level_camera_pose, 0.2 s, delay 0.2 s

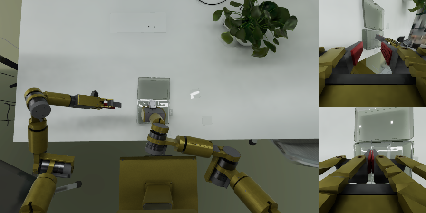R -50 1278 179, -15 93 34, 99 16 -2, 1. L -198 1183 172, 71 71 1, 71 -71 1, 42. Camera 1356, 0 99 14, 100 0 0
R487819295485593534599516498001 L451796293571571501571429501042

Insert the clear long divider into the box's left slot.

R487821295486593533599516498000 L451796293571571501571429502041
